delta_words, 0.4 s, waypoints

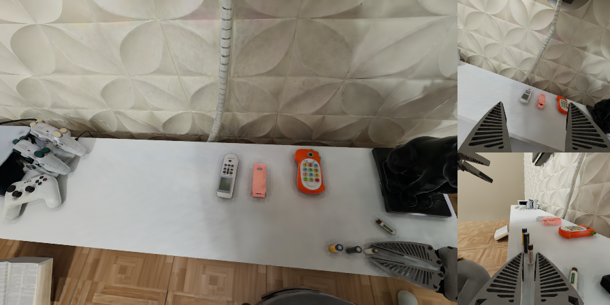R 300 545 22, -93 24 29, 30 0 95, 23. L -50 337 -61, 7 39 92, 95 -30 5, 119. Camera 565, -7 87 48, 100 8 0

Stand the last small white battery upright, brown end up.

R right 18 up 16 near 5 tipnear 3 cw 4 tipright 5 open 3
